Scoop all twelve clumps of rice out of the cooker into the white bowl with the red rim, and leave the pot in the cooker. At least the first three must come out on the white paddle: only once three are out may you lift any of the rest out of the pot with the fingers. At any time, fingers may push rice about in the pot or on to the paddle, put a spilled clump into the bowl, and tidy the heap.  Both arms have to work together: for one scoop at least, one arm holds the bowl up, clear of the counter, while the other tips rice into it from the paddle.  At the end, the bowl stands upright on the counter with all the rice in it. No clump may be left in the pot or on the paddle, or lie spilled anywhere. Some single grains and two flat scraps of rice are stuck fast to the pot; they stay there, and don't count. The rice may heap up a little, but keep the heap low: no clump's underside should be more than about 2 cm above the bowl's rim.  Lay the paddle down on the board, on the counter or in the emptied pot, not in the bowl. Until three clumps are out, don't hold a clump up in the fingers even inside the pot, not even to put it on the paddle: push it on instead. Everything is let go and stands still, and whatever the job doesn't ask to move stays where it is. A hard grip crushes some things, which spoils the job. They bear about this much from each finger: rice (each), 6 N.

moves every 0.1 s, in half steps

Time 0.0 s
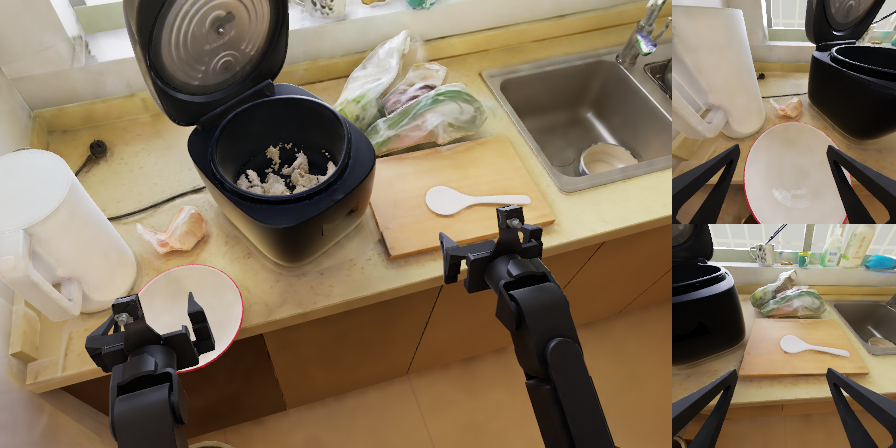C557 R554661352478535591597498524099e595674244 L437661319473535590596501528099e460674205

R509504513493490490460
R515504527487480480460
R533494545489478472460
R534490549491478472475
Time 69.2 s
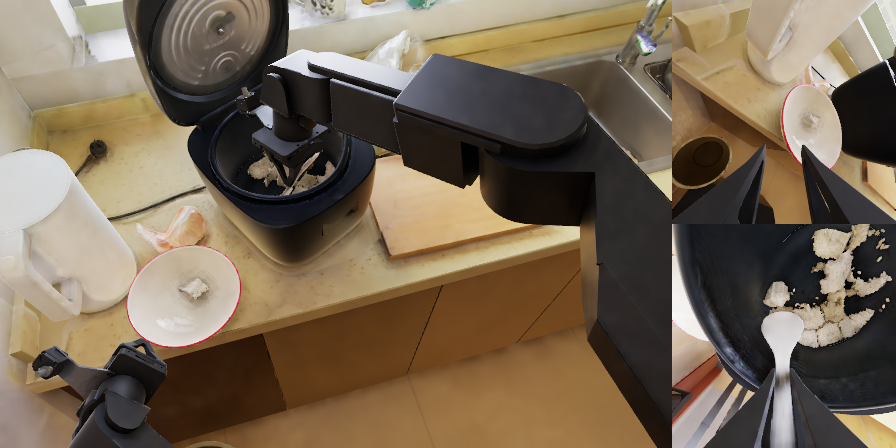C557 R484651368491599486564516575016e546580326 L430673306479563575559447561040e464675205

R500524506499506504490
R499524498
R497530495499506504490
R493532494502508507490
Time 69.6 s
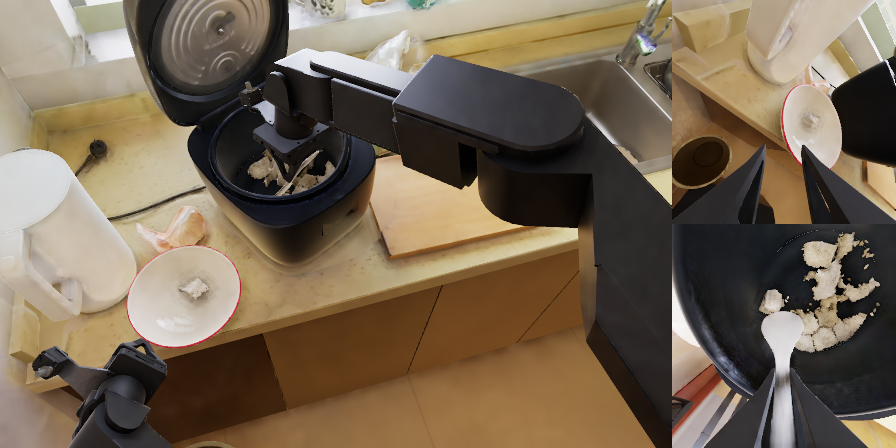C557 R483652370488599490567516573016e545581326 L430673306479563575559447561040e464675205

R497528489
R499528487497502503490e500508500
R502528499497506503490e496510499
R512524503
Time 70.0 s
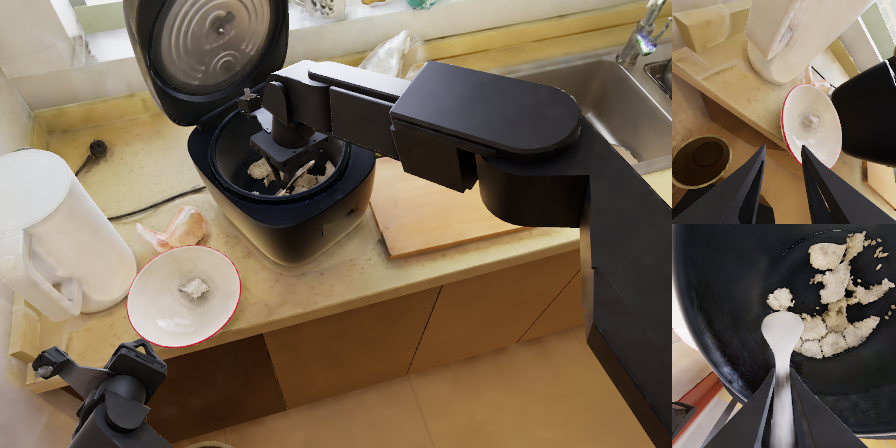C557 R481655369484598489567518572016e545581326 L430673306479563575559447561040e464675205

R503520503502506501490
R497524503503510503490
R499524496
R500526494499504502490
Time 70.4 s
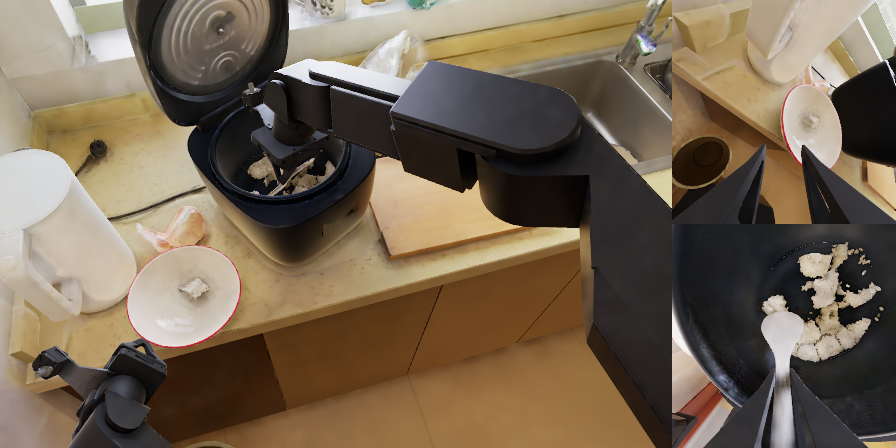C557 R480655372482598494571517568016e545582326 L430673306479563575559447561040e464675205

R497530495501506502490
R495532494503508505490
R495532494503508505490
R498532493502506507490
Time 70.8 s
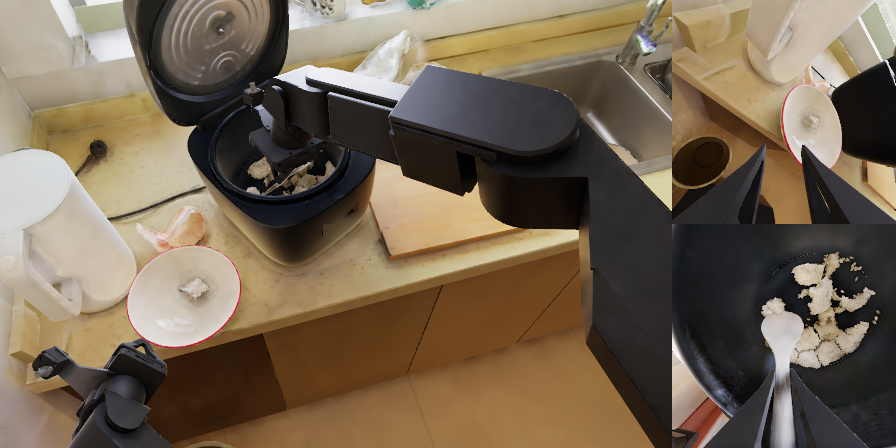C557 R479656373479598500575516564016e545582326 L430673306479563575559447561040e464675205

R500532494502506507490
R502534492502506507490
R500536492502506507490
R500500500500500500490
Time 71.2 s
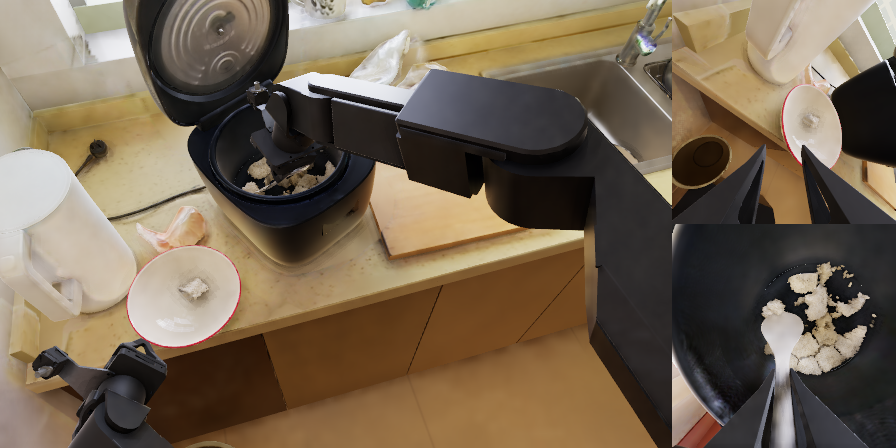C557 R478658374475597505577517562016e547583327 L430673306479563575559447561040e464675205

R500500500500500500490
hold
R498504499
R501504498
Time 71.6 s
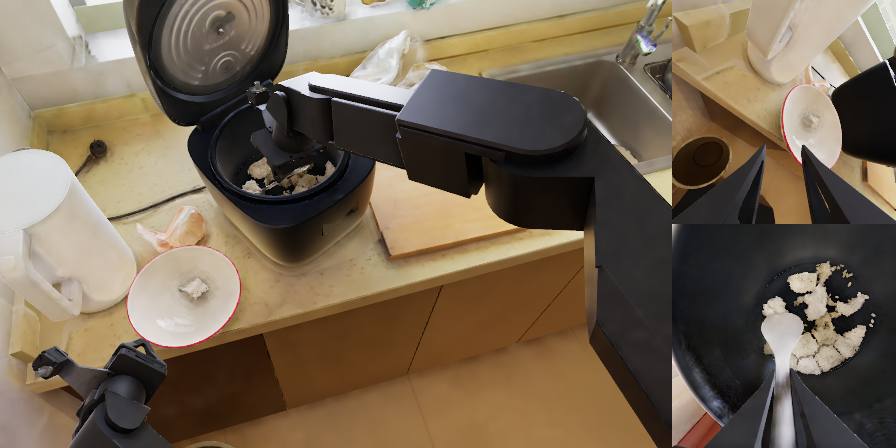C557 R478658375476597505577516561016e548583327 L430673306479563575559447561040e464675205

R499504498
R504506493503498503490
R507508490505496504490
R513508483505494504490
R517506486507496504490
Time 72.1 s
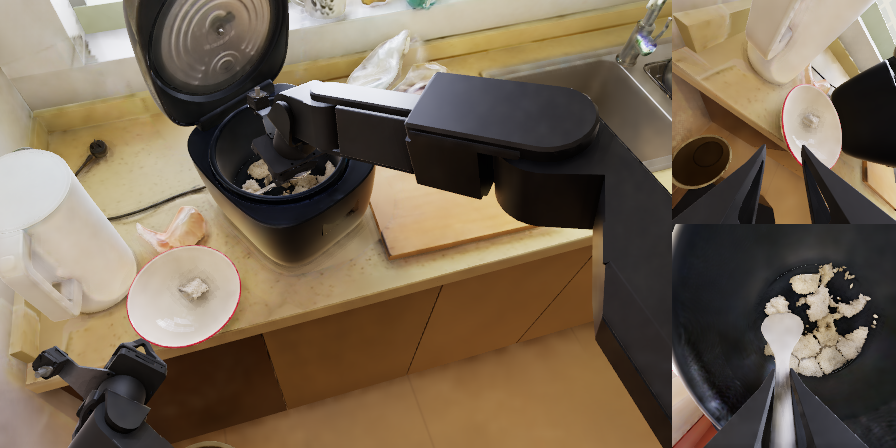C557 R478659373473596509576515564016e550583327 L430673306479563575559447561040e464675205

R516504488505494504490
R519498493499490498490
R520492497495490494490
R521492506496490493490
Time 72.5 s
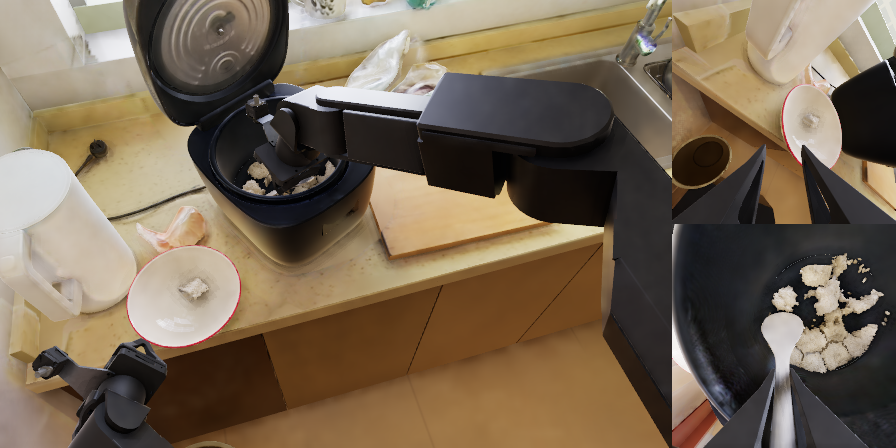C557 R479659370473596506571516568016e553582328 L430673306479563575559447561040e464675205

R525496507496490493490
R523502515495492490490
R517502513493492488490
R510508517496496491490
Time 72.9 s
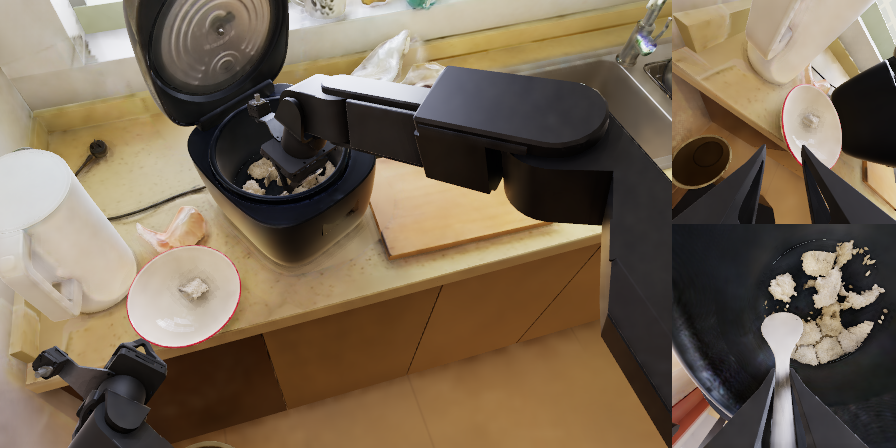C557 R482658370479598498566516574016e551582328 L430673306479563575559447561040e464675205

R500514508498494493490
R503518505
R505522506
R506530500497498495490
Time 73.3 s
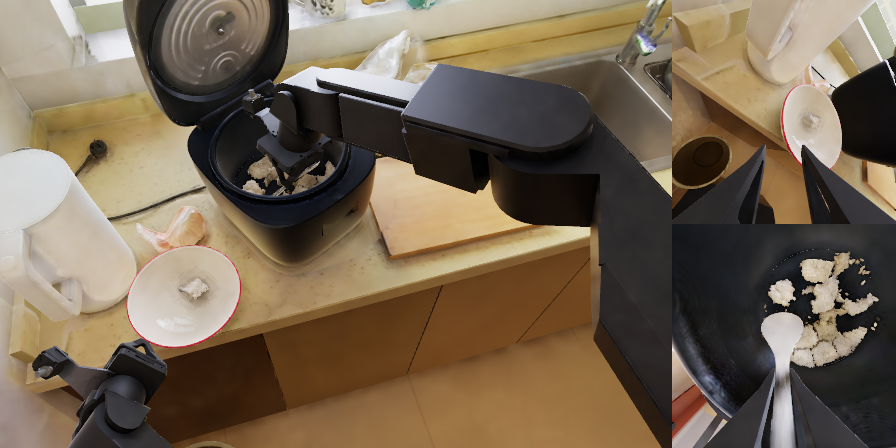C557 R482657372480598498564515575016e548582327 L430673306479563575559447561040e464675205

R505534497495498494490
R504530495
R506522495
R507518498
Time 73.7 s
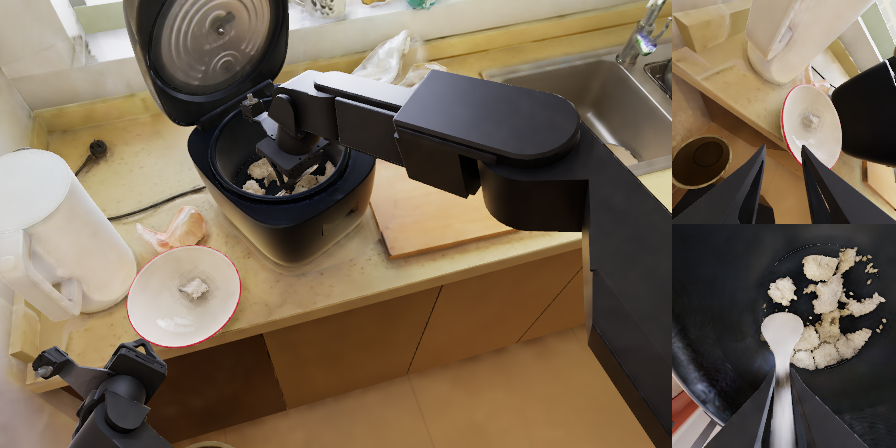C557 R481659372482598496564515576016e546584326 L430673306479563575559447561040e464675205

R507518498
R506518495
R504516493
R502510494
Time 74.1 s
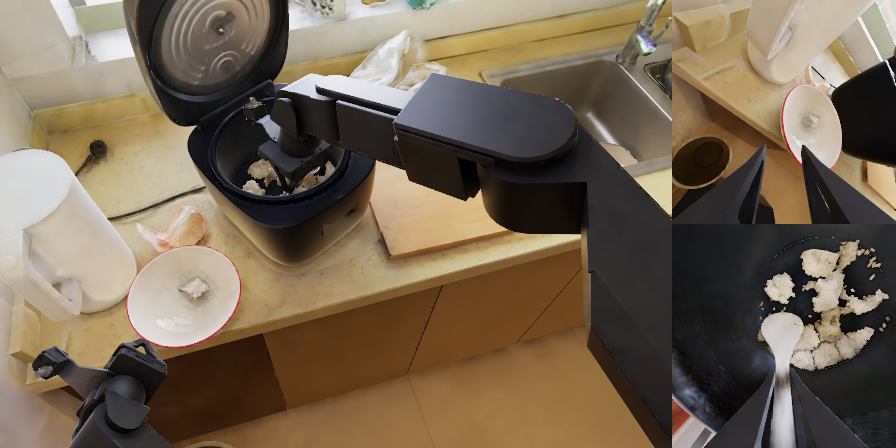C557 R482661372483598496564515575016e546585326 L430673306479563575559447561040e464675205

R501504498
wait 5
R495500503502496499490
R490504507504492499490
R489504509
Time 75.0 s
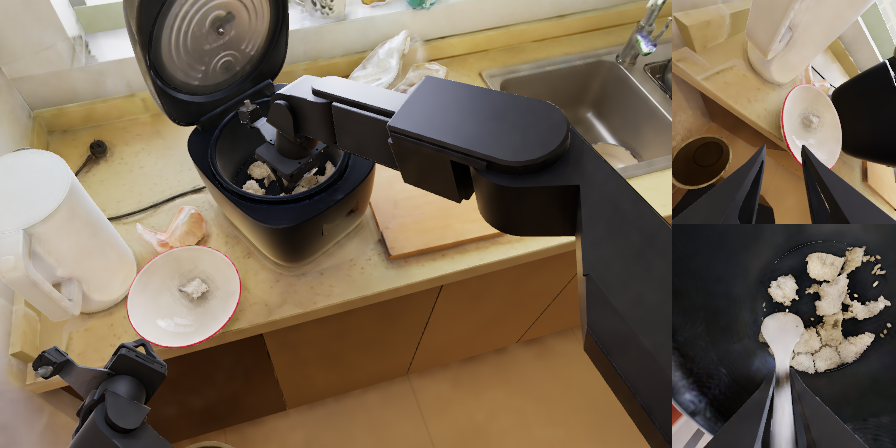C557 R480662372483599496561513578016e544585325 L430673306479563575559447561040e464675205

R493510510506496500490
R495516511511494499490
R496518507506496500490
R495516503504496499490
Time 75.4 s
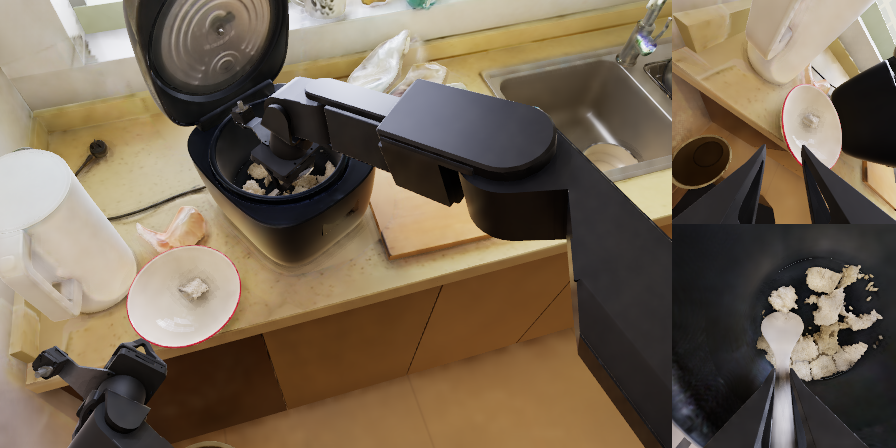C557 R479662374483599501557509582016e541586324 L430673306479563575559447561040e464675205

R494516505507494498490
R495514503506494495490
R500500500500500500490
R500500500500500500490
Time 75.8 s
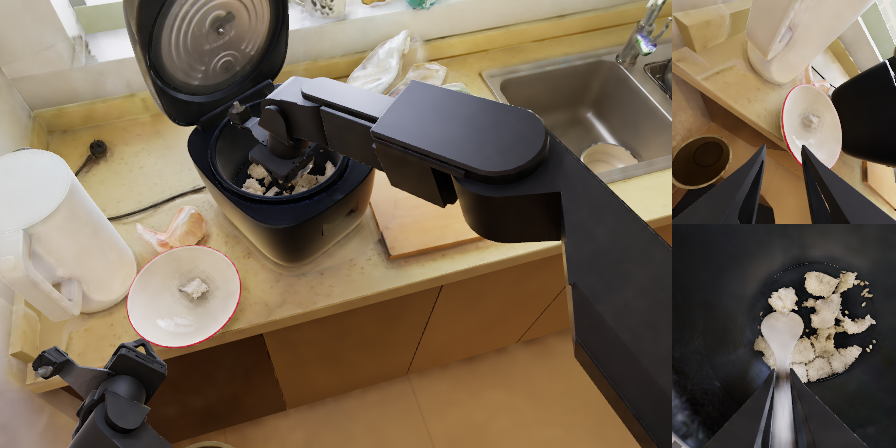C557 R478662375485599503555506583016e540586324 L430673306479563575559447561040e464675205

R502498501
hold
hold
R498498506500496500490
R495498511502494501490
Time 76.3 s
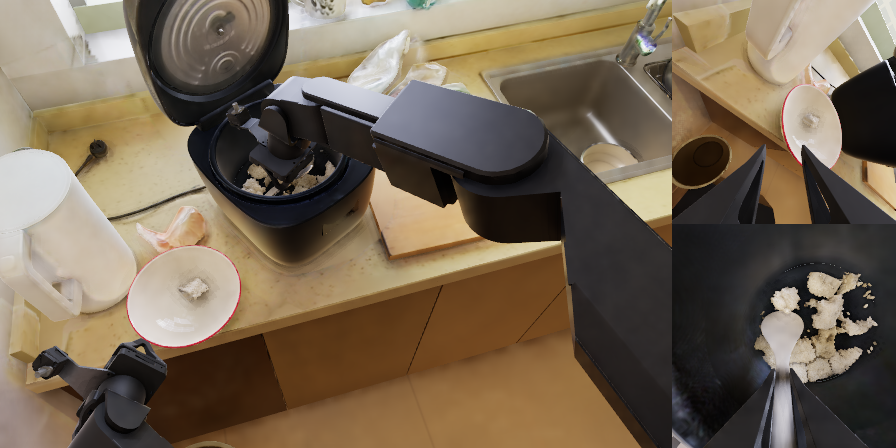C557 R478662374485599503553506585016e540586324 L430673306479563575559447561040e464675205

R492498514502496501490
R493500517503496505490
R493502519503496511490
R494504515503498511490
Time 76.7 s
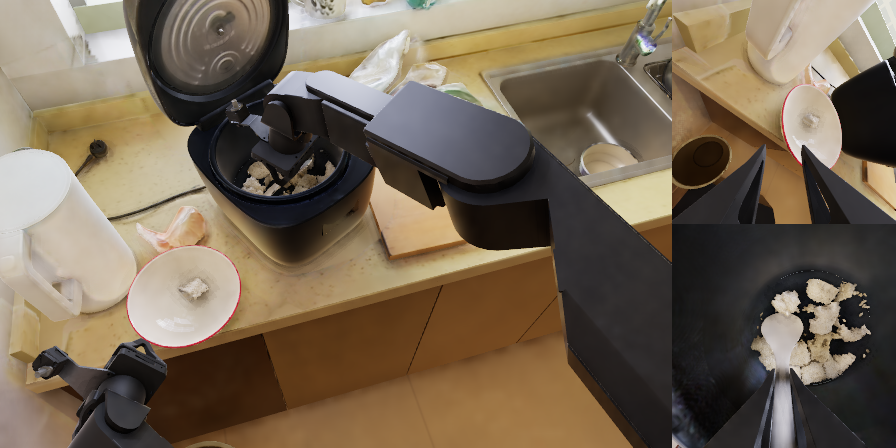C557 R478662377483599502547506588016e537587322 L430673306479563575559447561040e464675205

R500500500500500500490
R500500500500500500490
R500498500
R501498502
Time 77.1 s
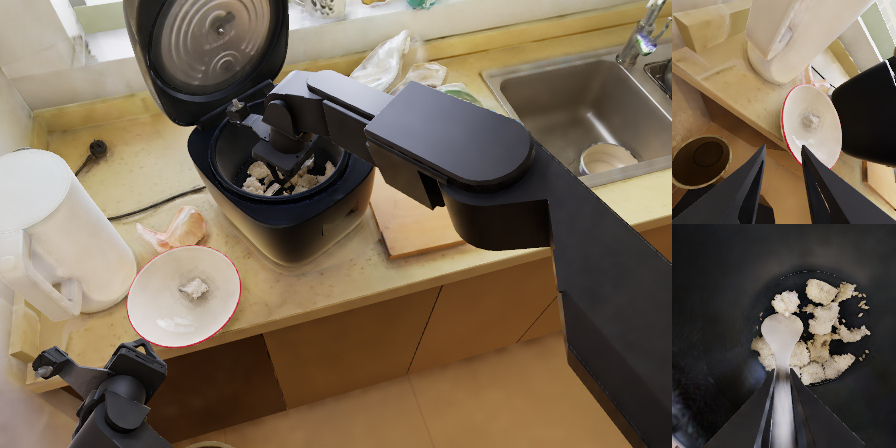C557 R478662377483599502547506588016e537588322 L430673306479563575559447561040e464675205

R501496502
R499490502
R500492506500500506490
R501494513501500513490
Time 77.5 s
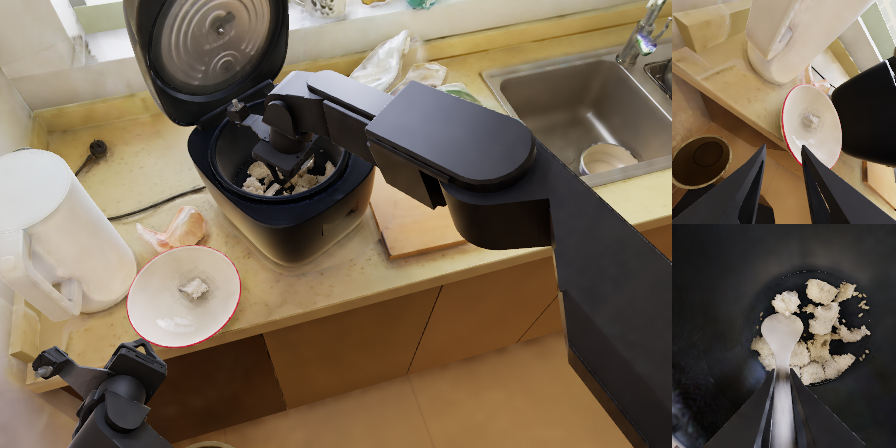C557 R479662377482598502546507588016e538587323 L430673306479563575559447561040e464675205

R501496513501502513490
R500498515504504516490
R498498514508504521490
R500500500500500500490
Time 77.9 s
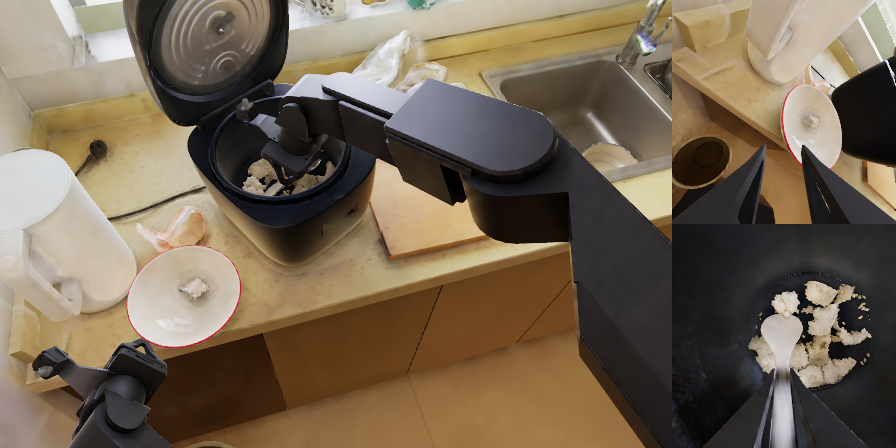C557 R480663377476597502545509589016e542587325 L430673306479563575559447561040e464675205

R500500500500500500490
R493498504503502505490
R501500504500502506490
R499498504
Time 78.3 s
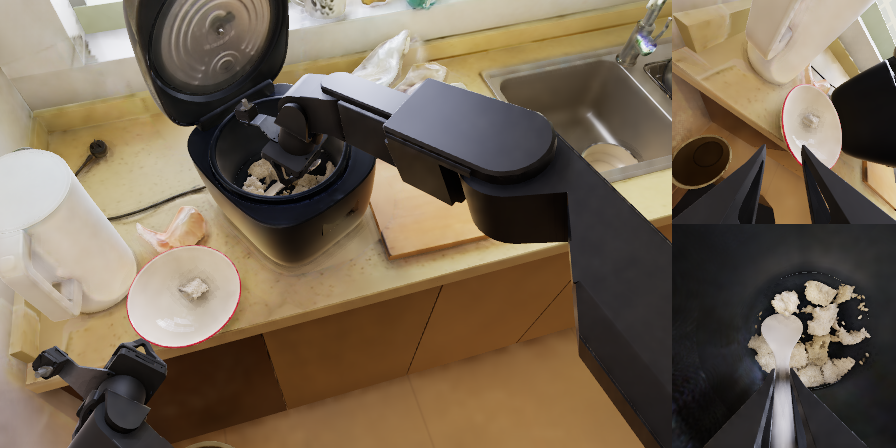C557 R480663377477597503545508589016e542587325 L430673306479563575559447561040e464675205

R499498504
hold
R499494502
R502490501
R504488501
R504484501
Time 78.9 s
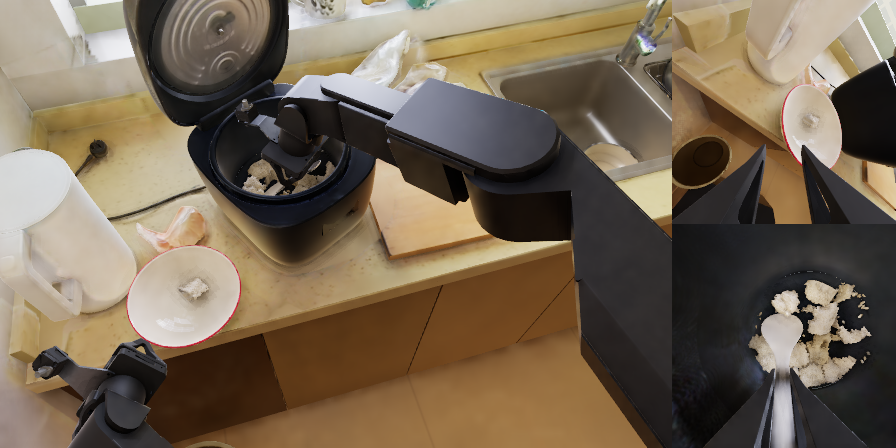C557 R480663377477597503546508588016e543587325 L430673306479563575559447561040e464675205

R503484503
R503486503
R504488507
R506488508
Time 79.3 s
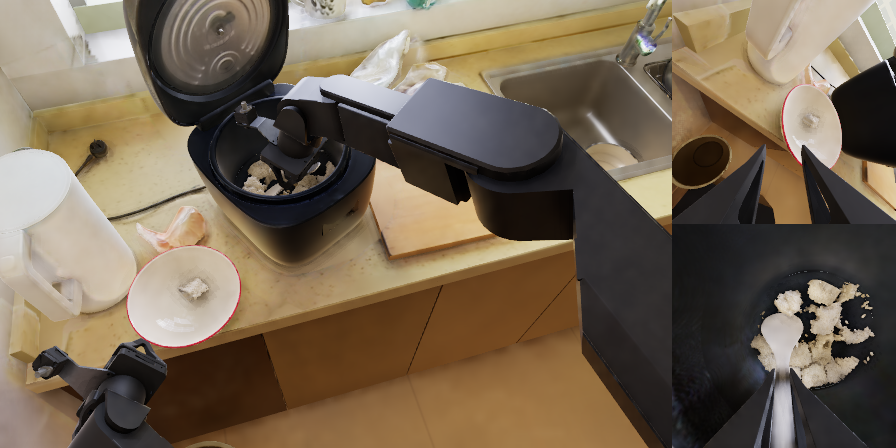C557 R480663376477597503545508589016e543587325 L430673306479563575559447561040e464675205

R505488510
R505486510
R505488510
R505488510
R502488507
R499490504
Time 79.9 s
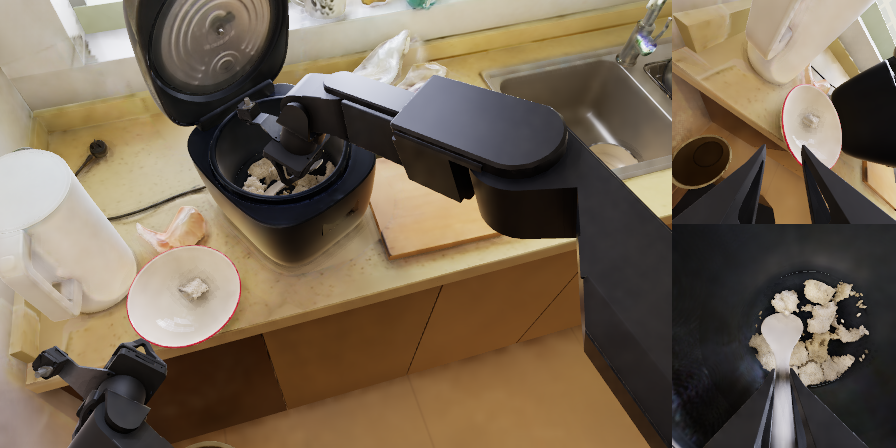C557 R481662377476597503546509588016e544586326 L430673306479563575559447561040e464675205

R498494501
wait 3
R495500503503500497490
R489500503508498494490
R484500504509496492490
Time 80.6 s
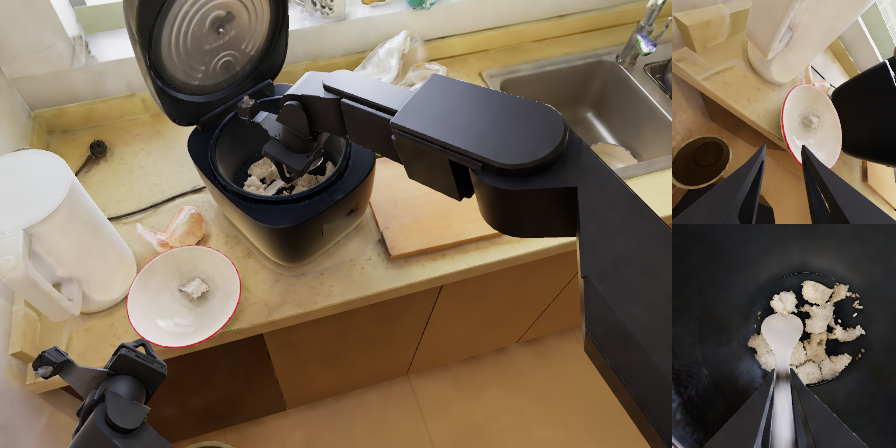C557 R480661378477597505546507588016e544586325 L430673306479563575559447561040e464675205

R479500502508494494490
R478502504507496498490
R484508506507498504490
R486514506508500509490
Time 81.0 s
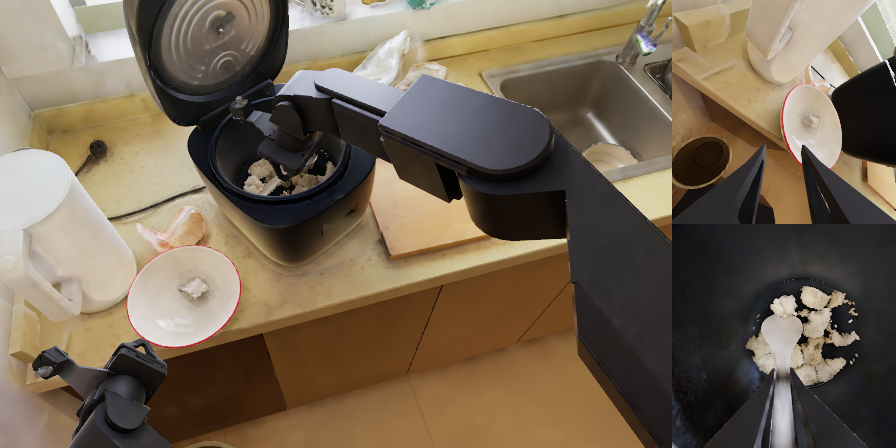C557 R479661379479597507544503590016e541586324 L430673306479563575559447561040e464675205

R500500500500500500490
R500500500500500500490
R497500503
R496500501
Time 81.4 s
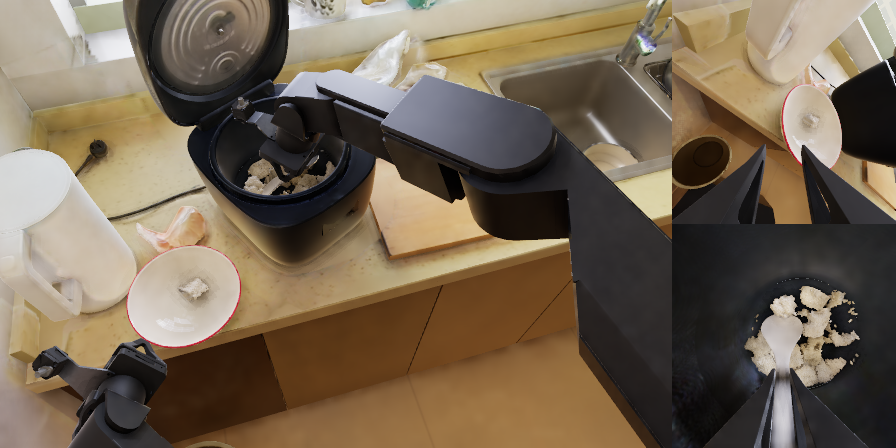C557 R480662379478597507544503590016e542586325 L430673306479563575559447561040e464675205

R494500500
R495498503505498504490
R494498505511498505490
R496494505513498504490
R493488502513496504490
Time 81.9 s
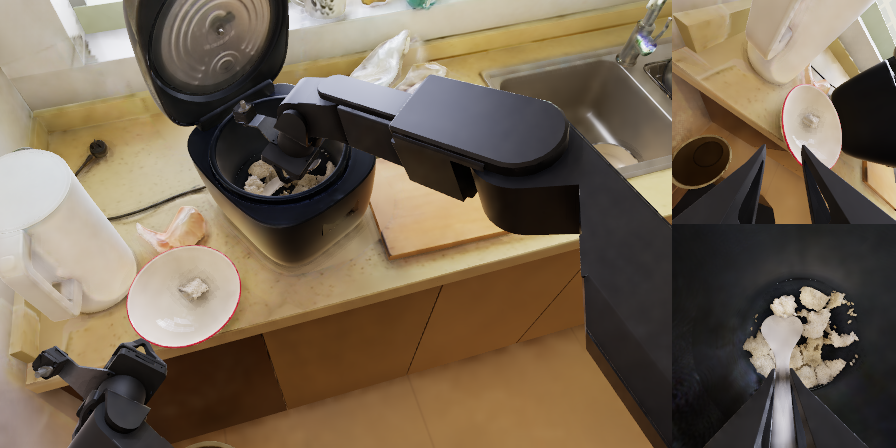C557 R480662378477597511543500590016e545585326 L430673306479563575559447561040e464675205

R494484505511496505490
R496478505510496507490
R496474505510496507490
R496472507509496511490
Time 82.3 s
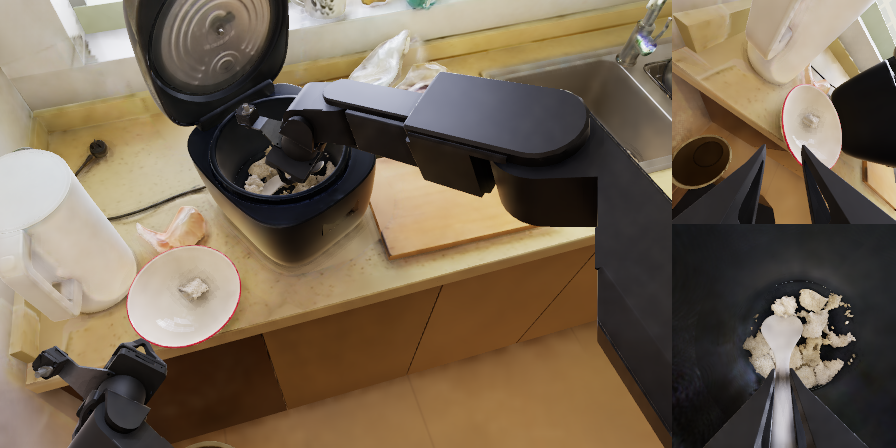C557 R481661378473595515541498591016e549583327 L430673306479563575559447561040e464675205

R494474507509496511490
R495482503507498510490
R493482502507498510490
R495482503507496510490
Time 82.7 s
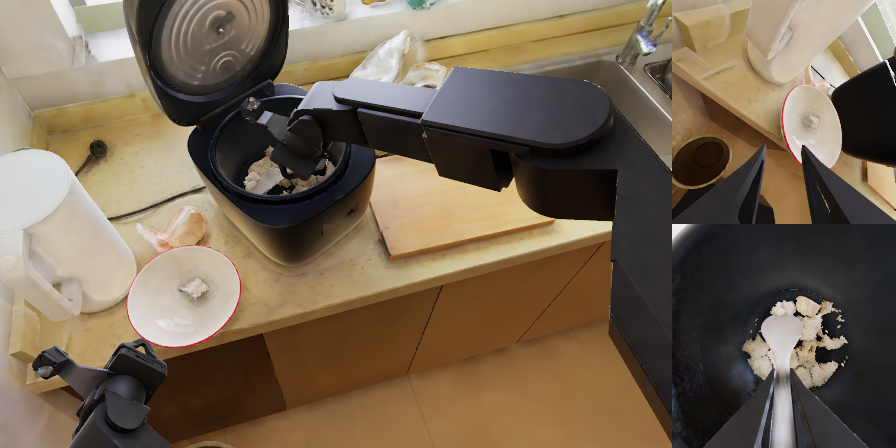C557 R481659379466592519541497591016e553582328 L430673306479563575559447561040e464675205

R493482502507496510490
R498488499506496508490
R499498498504496507490e524508505
R499500498504498507490e520512504
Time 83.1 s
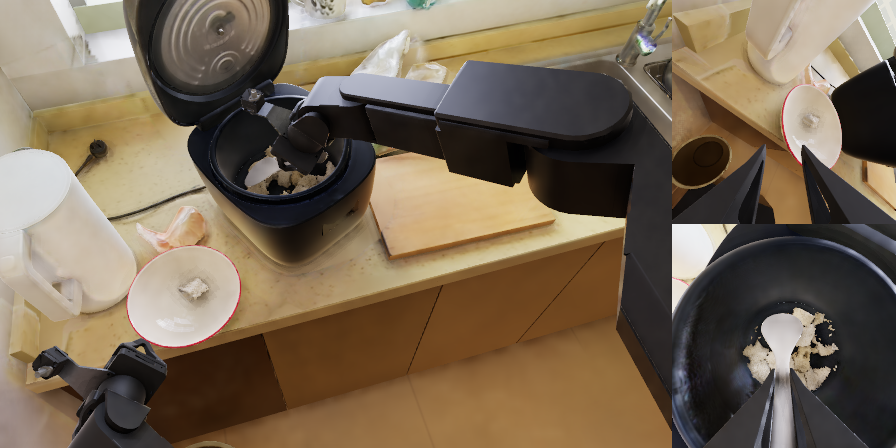C557 R479655381459588523539495592016e557580329 L430673306479563575559447561040e464675205

R493504494501498511490
R499514487500496508490
R499514489502496509490
R501516490502496507490
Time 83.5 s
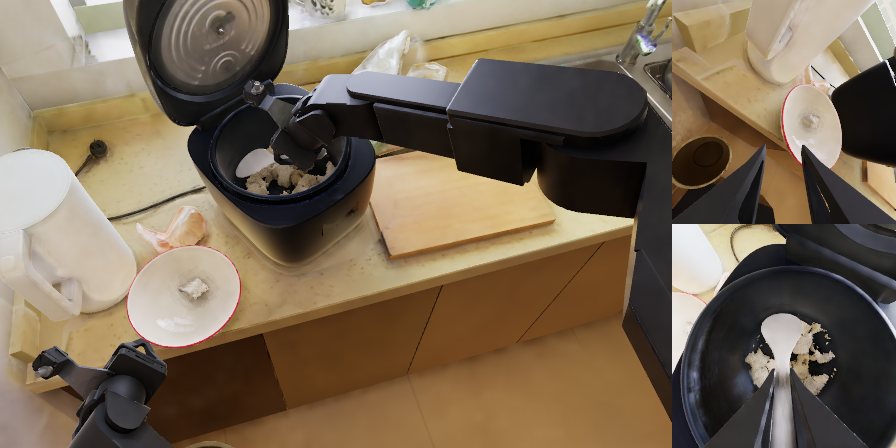C557 R478652381452584525539495592016e560580329 L430673306479563575559447561040e464675205

R501520490
R499524489
R495524490
R492524491
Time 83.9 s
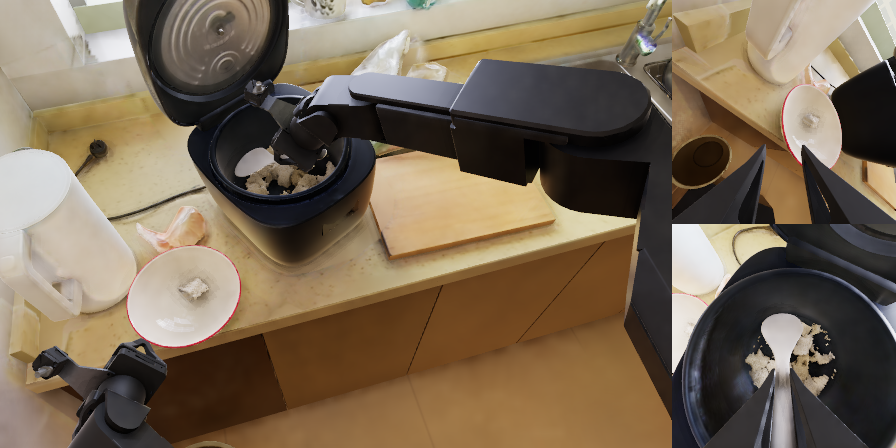C557 R478652381451583525538495592016e561580330 L430673306479563575559447561040e464675205

R500500500500500500490
R500500500
R499504498
R501506498
R502506499
R501506498
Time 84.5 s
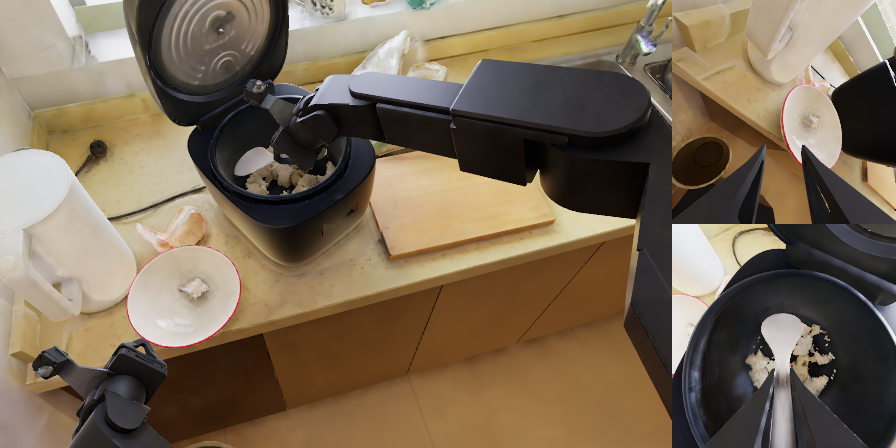C557 R478652381450583525538495592016e561581330 L430673306479563575559447561040e464675205

R501506498
R501506498
hold
R521506492499502504490
R540508483498504508490
R552508478493504496490
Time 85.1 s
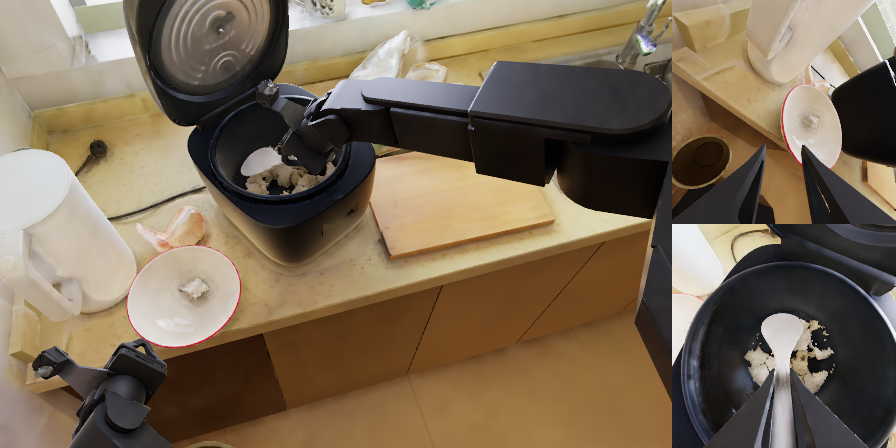C557 R483653380450583526541496591016e566580330 L430673306479563575559447561040e464675205

R544504477490502485490
R519494476490500478490
R513484483489498474490
R501482496496498484490
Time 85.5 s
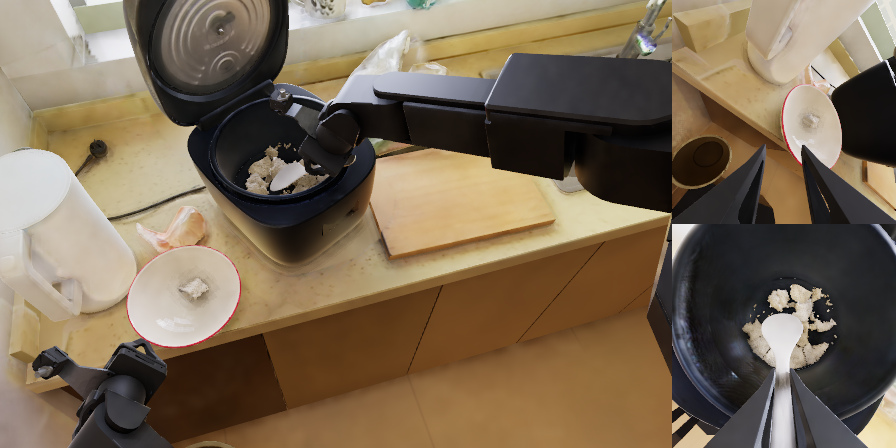C557 R491653377464591519542497591016e569578330 L430673306479563575559447561040e464675205

R485488500
R490496497
R494498498
R494498498
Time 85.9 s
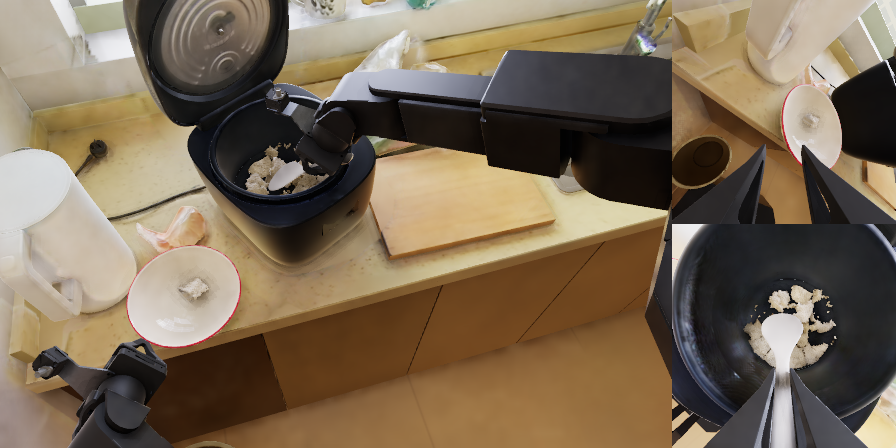C557 R490653376465592519541497591016e568577330 L430673306479563575559447561040e464675205

R492496498
R492494500
R496494501
hold
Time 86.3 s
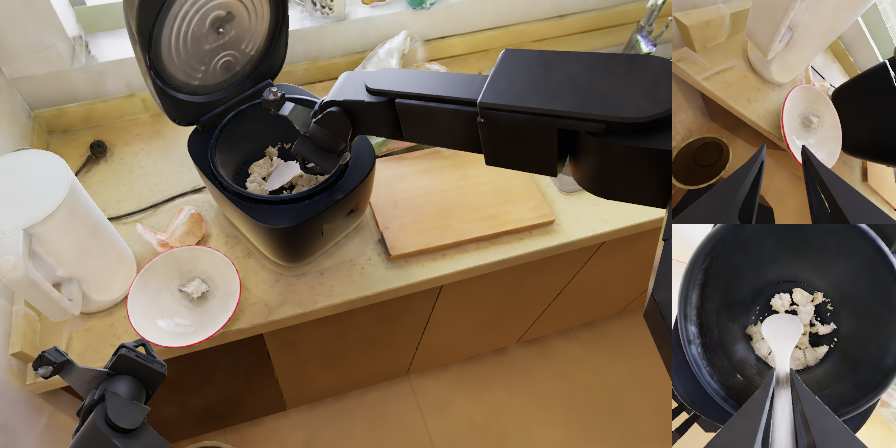C557 R489652376465591519541497591016e567576330 L430673306479563575559447561040e464675205

hold
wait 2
R497504497499502496490
R493508496498504491490
R487506494498500493490
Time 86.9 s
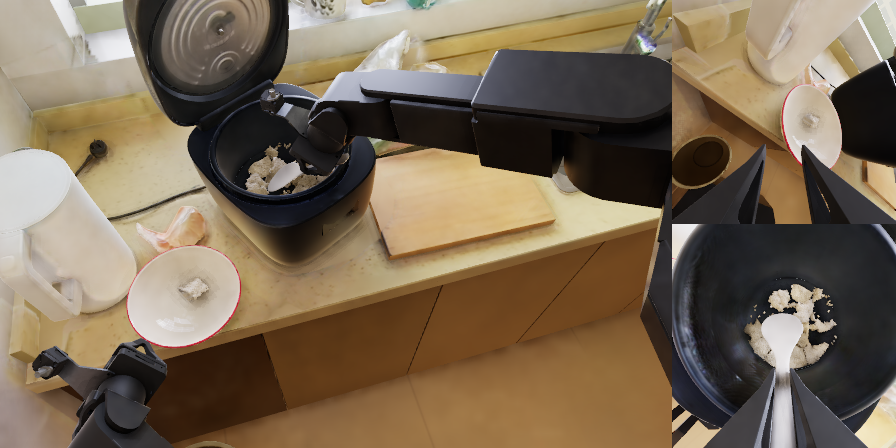C557 R488653376468593519542496591016e565576330 L430673306479563575559447561040e464675205

R485504494498500493490
R492508498496504491490
R494506500498502493490
R490506499498502493490
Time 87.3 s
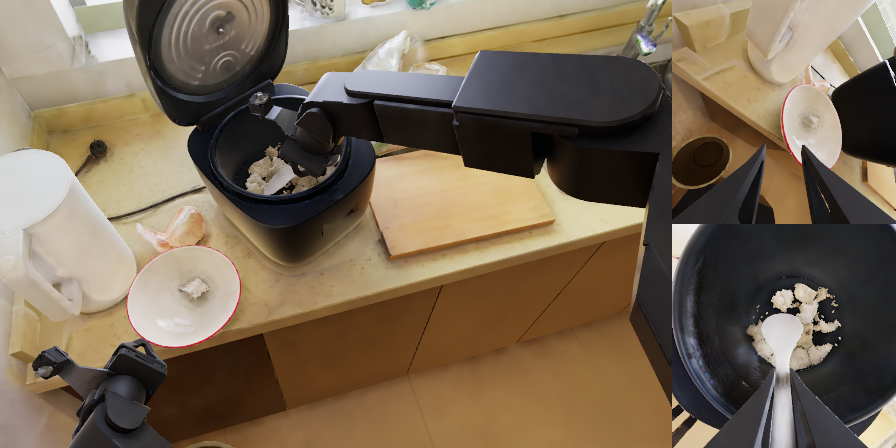C557 R487654375473595518543495590016e560576329 L430673306479563575559447561040e464675205

R494512498495504490490
R492510498495502494490
R492514498497502495490
R497520495496502493490
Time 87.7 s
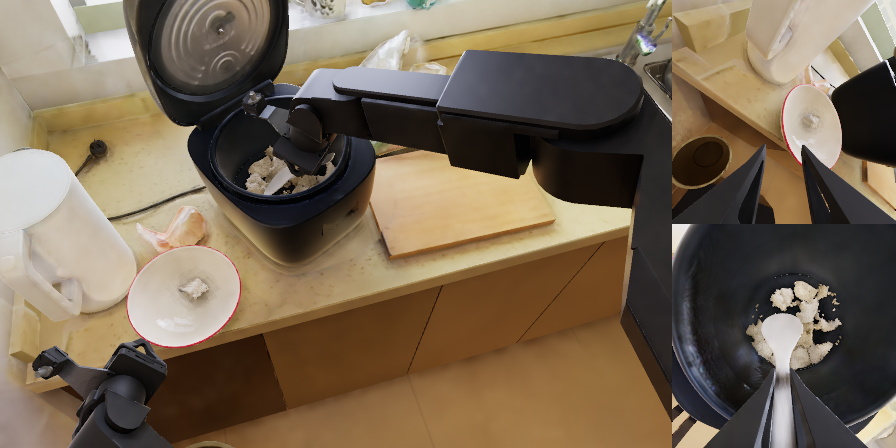C557 R485654376478596517544495589016e556577329 L430673306479563575559447561040e464675205

R495518494495502494490
R492522493495502494490
R493526494494502492490
R496528493493502494490
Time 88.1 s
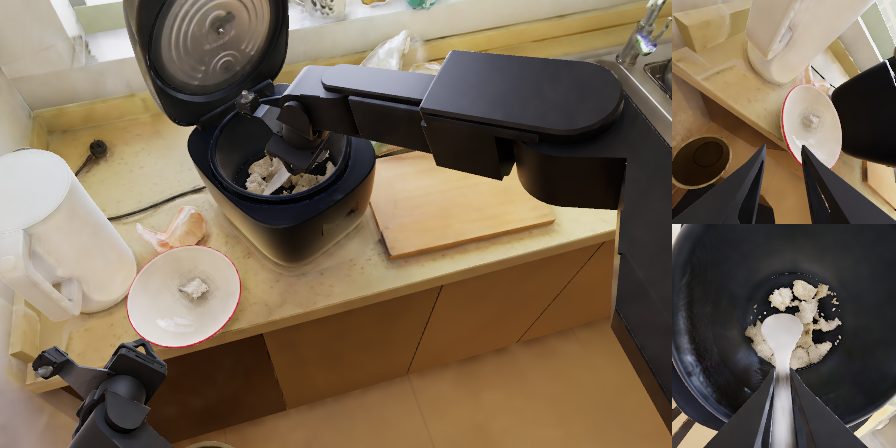C557 R484654376482597516545494589016e552577328 L430673306479563575559447561040e464675205

R494530492493502494490
R497532495493502490490
R497528497494502492490
R493530494493502494490
